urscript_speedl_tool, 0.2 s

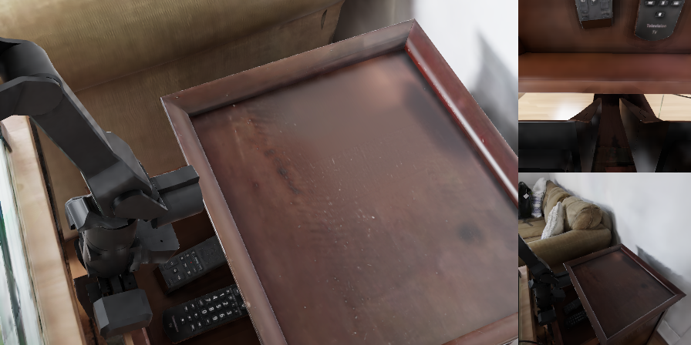R -206 801 321, -24 97 -10, 38 0 -92, 22. Camera 1013, 0 85 53, 100 0 0

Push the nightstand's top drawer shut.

speedl(in_tool([0.018, -0.001, 0.011, 0.00, 0.00, 0.00]), a=5)
rq_move(192)
